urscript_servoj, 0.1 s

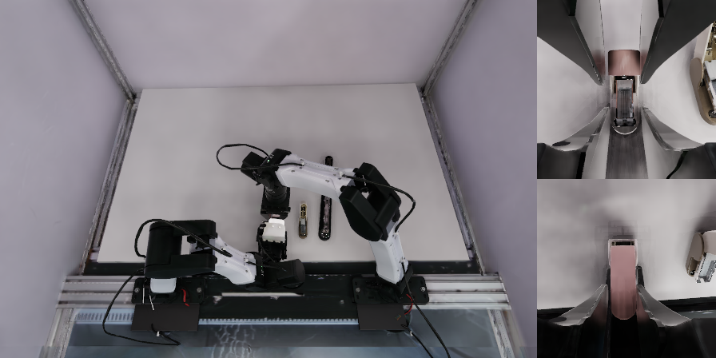R joints 53 117 90 -62 2 59, 202 5 60, 4 -1 -100, -10 -99 1, 21. L joints -87 108 39 8 -70 -59, 166 9 21, 95 -11 -31, -11 -99 0, 26. Camera -167 -6 957, 49 3 -87, 0 -100 -3
servoj([0.9233, 2.0366, 1.5650, -1.0885, 0.0391, 1.0375]) # right
rq_move(192) # right
servoj([-1.5151, 1.8845, 0.6792, 0.1345, -1.2163, -1.0352]) # left
rq_move(177) # left

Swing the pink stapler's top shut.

servoj([0.9533, 2.0043, 1.5016, -1.0530, 0.0304, 1.0685]) # right
rq_move(203) # right
rq_move(255) # left
